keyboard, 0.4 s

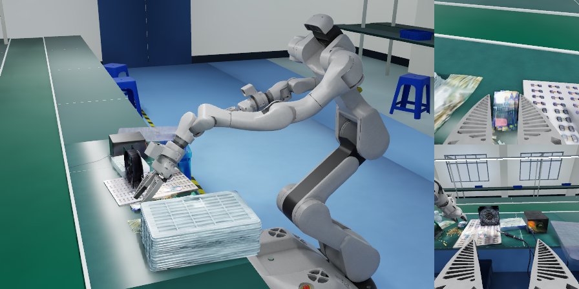R 10 638 2067, -88 32 -34, -35 3 94, 119. L -281 793 1589, -56 75 -34, -52 0 85, 54. Camera 833, 0 34 94, 100 0 0

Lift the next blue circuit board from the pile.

L> f8 x4
